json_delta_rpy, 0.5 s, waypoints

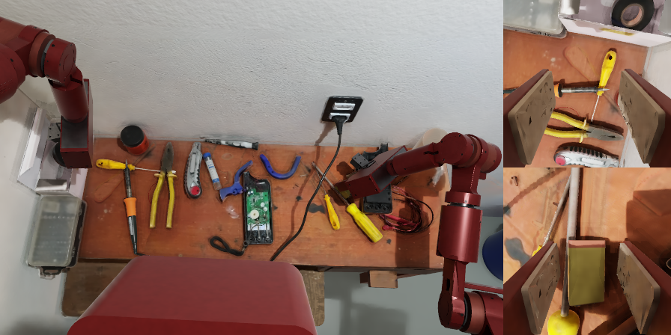R 474 -238 36, 4 47 -88, 65 -68 -34, 35. L 462 330 203, -7 27 -96, 98 19 -2, 37. Camera 184 -22 912, 34 2 -94, 5 -100 0

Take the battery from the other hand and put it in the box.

{"right": {"position": {"x": -0.3, "y": 6.5, "z": -11.4}, "rotation": {"roll": 0.0, "pitch": 0.0, "yaw": 0.1}, "grip": 0.00}, "left": {"position": {"x": -5.2, "y": 3.8, "z": -2.8}, "rotation": {"roll": 0.0, "pitch": -0.2, "yaw": 0.1}, "grip": 0.50}}
